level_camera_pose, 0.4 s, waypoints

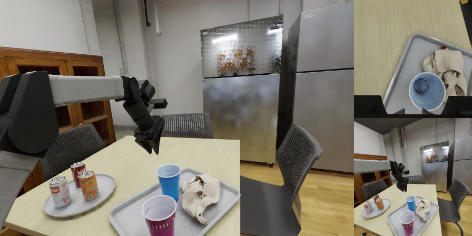R -105 248 570, 28 86 43, 89 -6 -46, 27. Camera 452, -2 23 97, 100 8 0
R474562393528586543589494454027

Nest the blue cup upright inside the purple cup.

R474564393528586542589493455027
